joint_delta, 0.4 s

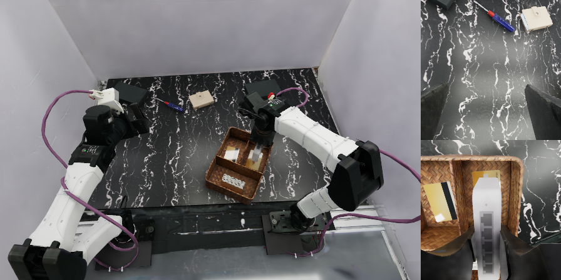R joints 31 84 69 -62 22 56, 259 -192 147, 37 -23 -90, -46 -89 4, 23. L joints -9 54 47 -18 0 -16, 317 252 231, 89 -13 -44, -1 -97 26, 91. Camera -153 11 868, 51 -2 -86, -6 -100 -1

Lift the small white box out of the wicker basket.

R500490513493499500491
